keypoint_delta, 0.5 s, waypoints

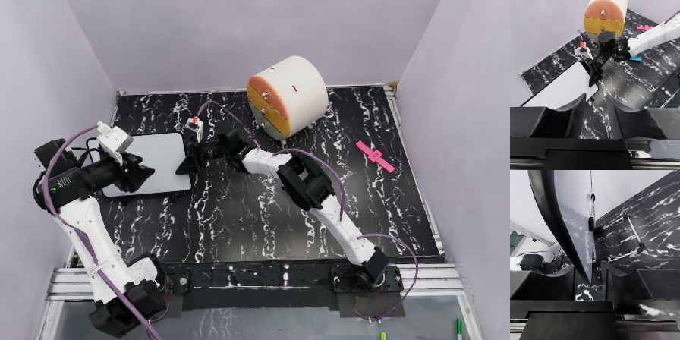R -249 858 521, -98 11 -14, -4 59 81, 39. L -280 653 405, 59 37 72, 76 3 -64, 43. Camera 955, -1 86 51, 100 1 0

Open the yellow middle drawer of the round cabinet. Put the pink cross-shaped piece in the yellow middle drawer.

R554477511500492503497486506 L521521565502513488503496500
